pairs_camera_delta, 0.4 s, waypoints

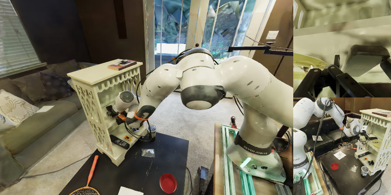R -243 117 893, -42 35 84, -75 38 -53, 66. Camera 967, -4 -85 -52

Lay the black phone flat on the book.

position x=-7 y=+4 z=+3 rotation rx=-0.8 ry=-0.3 rz=+0.6 grip=-4
